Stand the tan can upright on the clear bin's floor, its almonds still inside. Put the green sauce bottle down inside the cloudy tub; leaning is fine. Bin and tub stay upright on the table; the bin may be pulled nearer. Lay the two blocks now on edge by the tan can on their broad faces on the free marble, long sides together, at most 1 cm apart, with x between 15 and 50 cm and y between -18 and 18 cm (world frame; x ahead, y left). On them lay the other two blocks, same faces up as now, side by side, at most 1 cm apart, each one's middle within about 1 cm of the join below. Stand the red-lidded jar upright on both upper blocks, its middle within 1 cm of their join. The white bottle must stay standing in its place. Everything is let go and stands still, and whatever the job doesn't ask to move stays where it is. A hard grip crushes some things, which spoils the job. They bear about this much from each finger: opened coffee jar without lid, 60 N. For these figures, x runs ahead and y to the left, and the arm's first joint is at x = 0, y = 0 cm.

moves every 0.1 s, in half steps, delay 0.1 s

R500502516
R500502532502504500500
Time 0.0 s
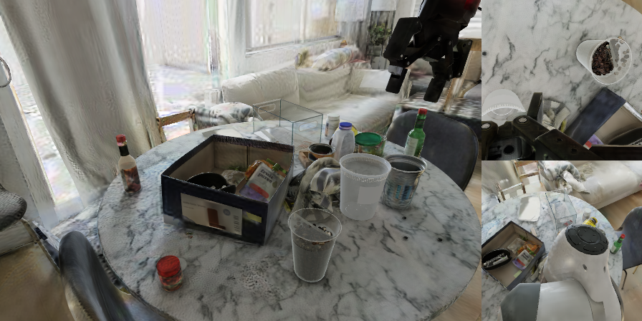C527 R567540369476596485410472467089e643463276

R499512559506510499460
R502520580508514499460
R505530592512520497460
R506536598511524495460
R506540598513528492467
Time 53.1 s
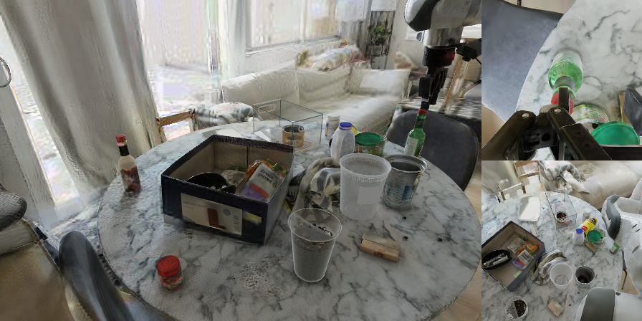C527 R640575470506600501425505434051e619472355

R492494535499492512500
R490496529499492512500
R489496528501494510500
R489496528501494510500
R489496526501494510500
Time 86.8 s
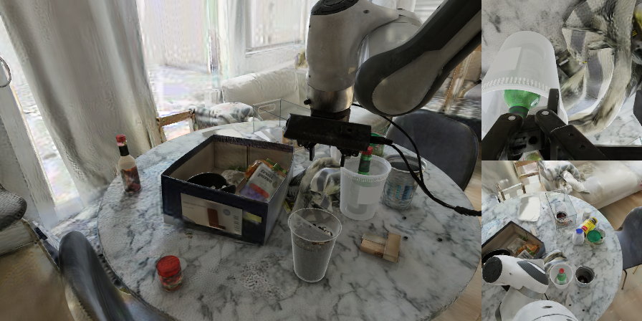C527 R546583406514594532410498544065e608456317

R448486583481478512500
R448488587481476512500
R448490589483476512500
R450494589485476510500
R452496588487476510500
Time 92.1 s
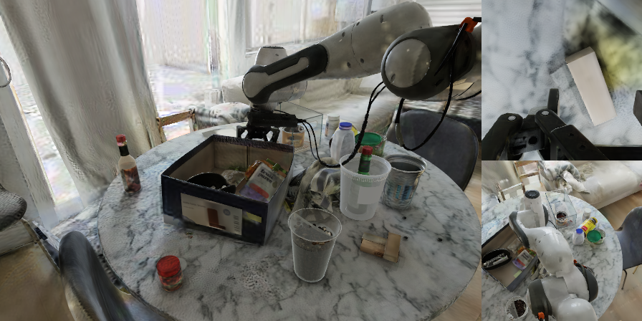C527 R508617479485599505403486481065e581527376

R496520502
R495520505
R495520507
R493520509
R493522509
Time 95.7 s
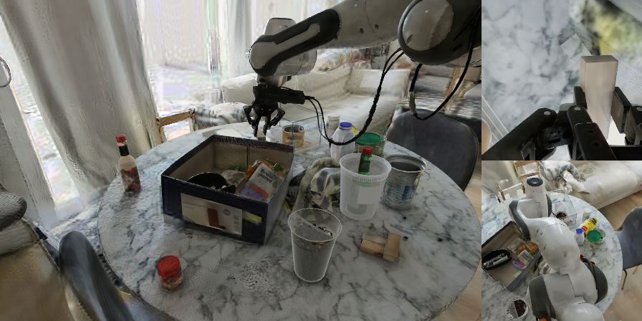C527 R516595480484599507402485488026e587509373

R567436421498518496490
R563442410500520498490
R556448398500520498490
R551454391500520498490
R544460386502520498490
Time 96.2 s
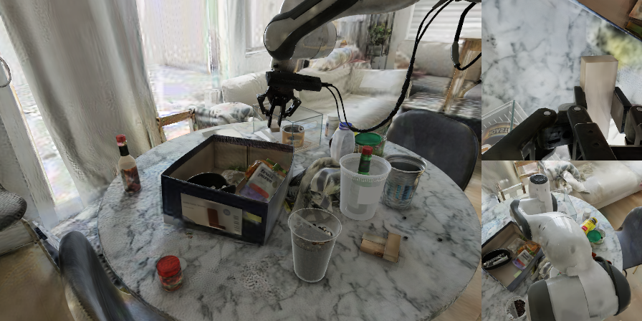C527 R525587470486599507401486496026e592490365

R538464384502520500490
R532468383504520500490
R528472384504520500490
R522476384504520500490
R518478385504520500490
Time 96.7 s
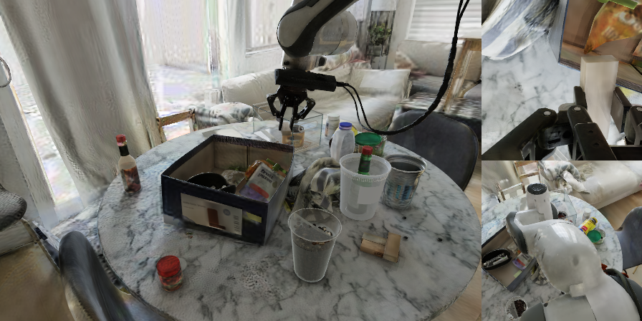C527 R531583450488599507401488508026e597474351

R516480387504520500490
R514482387506520499490
R515486389506520501490
R513488392506520501490
R515490393506520501490
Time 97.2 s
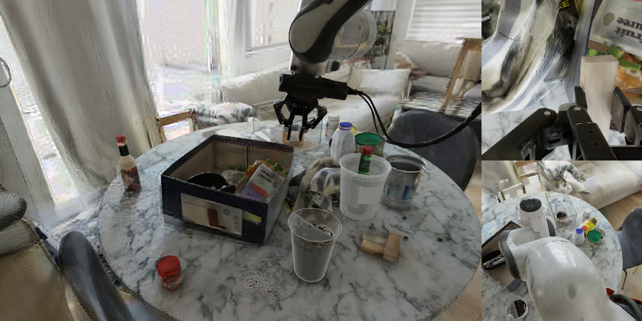C527 R534583433490599507402489518026e600465340

R513492396506520501490
R516496397506520501490
R516498399506518501490
R518500401508518501490
R519502405508516501490
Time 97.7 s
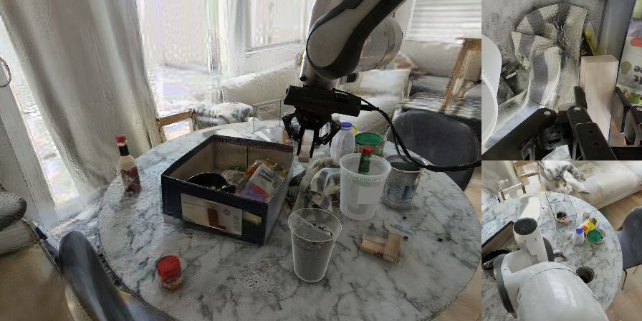C527 R538586413491599508406489531026e604459327

R523506407508516501490
R525508408508514499490
R527512412508514499490
R530516416508514501490
R535520421510512501490
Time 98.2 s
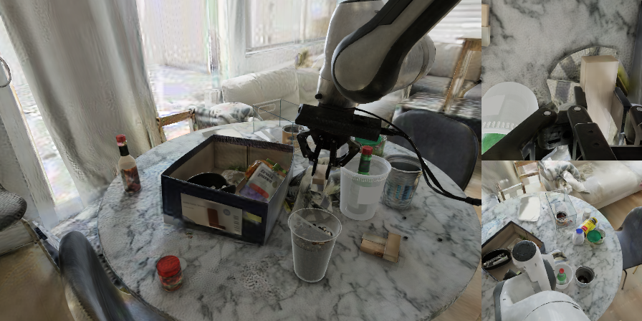C527 R545591396493599508409490541026e608456318

R537522427510512501490
R542526432510510501490
R543528438510510501490
R546530446508508501490
R548534452508508501490
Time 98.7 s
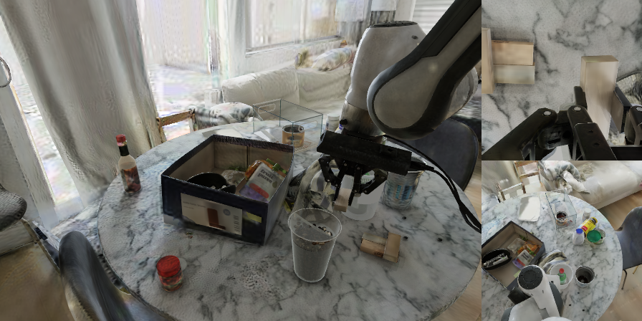C527 R554599384494599509413490548026e611455313

R552536463508506501490
R551536474508504501490
R537524487508502501490
R524524495508500501490
R512526503508498503490
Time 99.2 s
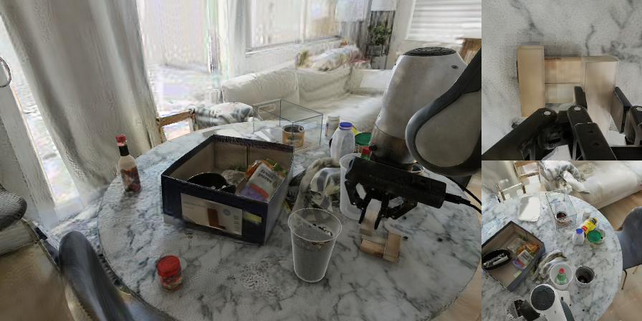C527 R565608376495599510415491551026e611455313

R505528505506498503490
R500528504
R493522505
R485518506
R479516507
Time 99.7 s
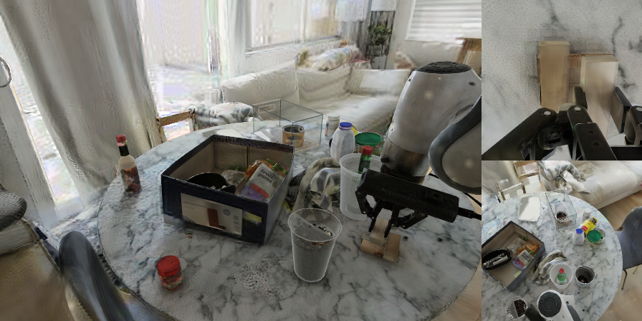C527 R571613376496599511415490552026e610456318

R475516507
R473516509
R471516514
R474514517
R476510517
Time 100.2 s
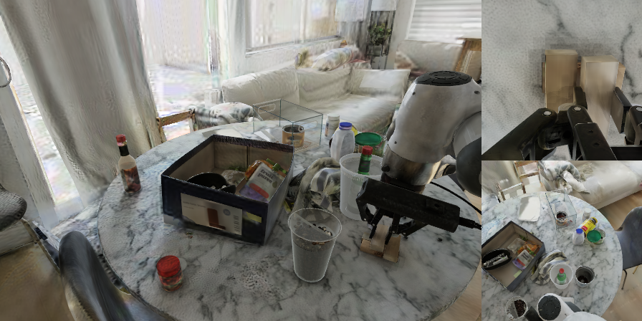C527 R571616375495599513415490551026e610457323

R475508513
R477510509
R477510507
R477510507
R477510507
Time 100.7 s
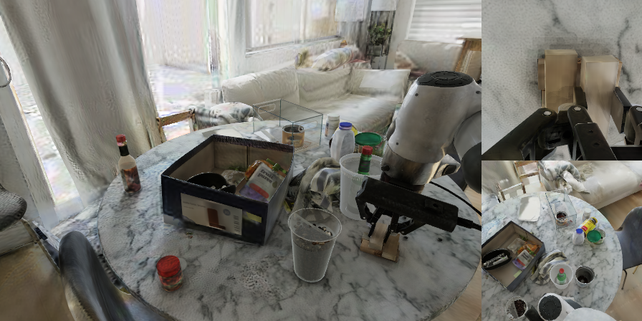C527 R571616376495599513415489552026e610457325

R477508507
R477510507
R486506504500498502490
R498502500500500500490
R498496500
R496490500
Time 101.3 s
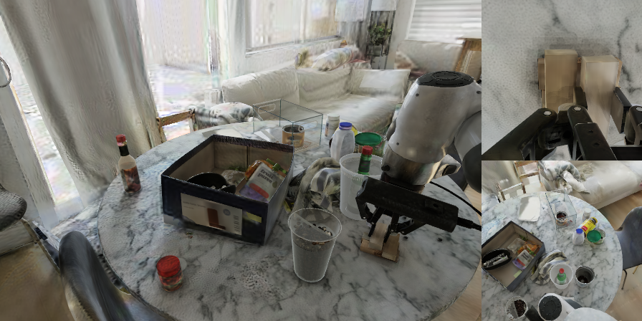C527 R571616376495599513416489552026e610457325

R490490501
R480490500500494500490
R472490501500492500490
R468490504502492502490
R472492501502492500490
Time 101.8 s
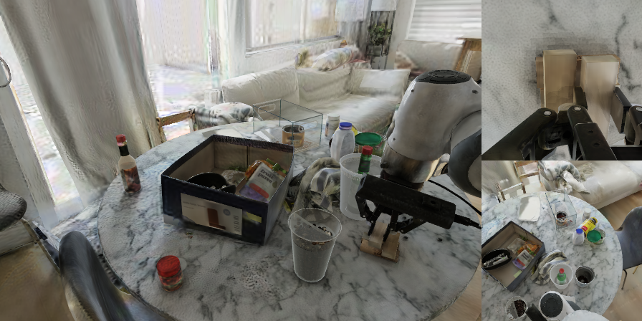C527 R570616376494599512416489554026e610457324

R476494503502492500490
R478496505502494500490
R480500504502494500490
R480504504502494500490
R481506506
